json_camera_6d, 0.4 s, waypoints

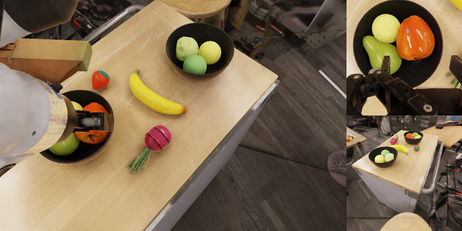R -177 13 469, -6 7 100, 100 6 5, 83. Camera 553, 0 -46 -89
{"arm": {"position": [-0.177, 0.013, 0.469], "rotation": [0.057, -0.996, 0.075, 0.997, 0.061, 0.055], "gripper": 0.083}}

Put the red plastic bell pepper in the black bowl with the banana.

{"arm": {"position": [-0.182, 0.022, 0.528], "rotation": [0.308, -0.951, 0.033, 0.949, 0.309, 0.062], "gripper": 0.082}}
